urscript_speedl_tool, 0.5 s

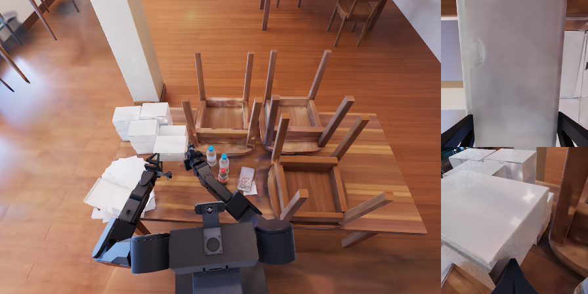R -197 1067 697, -53 36 77, 84 11 53, 0. L -346 1079 683, 23 5 97, -1 100 -5, 70. Camera 1324, -2 82 57, 100 2 0

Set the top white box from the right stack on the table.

speedl(in_tool([-0.163, -0.028, -0.133, -0.14, 0.01, 0.34]), a=5) # right
rq_move(255) # right
speedl(in_tool([0.105, 0.102, -0.152, -0.17, -0.06, -0.05]), a=5) # left
rq_move(84) # left
